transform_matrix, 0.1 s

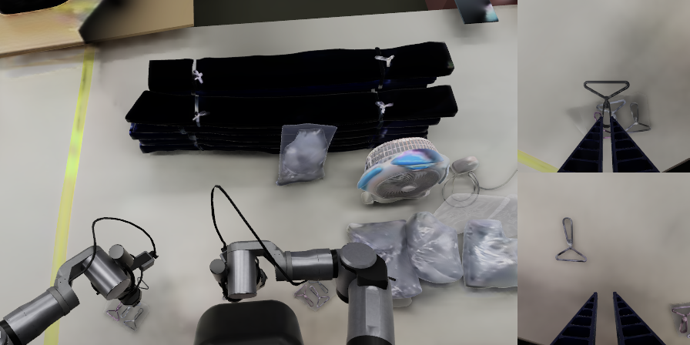R 272 -14 61, 5 3 -100, 44 -90 0, 21. L 296 328 60, 2 1 -100, -74 -67 -3, 11. Camera 50 -44 1299, 44 -2 -90, -8 -100 -1
right matrix: 0.897 0.439 0.050 0.272 0.438 -0.898 0.028 -0.014 0.057 -0.003 -0.998 0.061; gripper: 0.021
left matrix: 0.667 -0.745 0.024 0.296 -0.745 -0.667 0.015 0.328 0.005 -0.028 -1.000 0.060; gripper: 0.011

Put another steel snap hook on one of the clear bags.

right matrix: 0.902 0.427 0.059 0.277 0.426 -0.904 0.027 0.007 0.064 0.001 -0.998 0.061
left matrix: 0.728 -0.685 0.023 0.290 -0.685 -0.728 0.017 0.355 0.005 -0.028 -1.000 0.059; gripper: 0.000
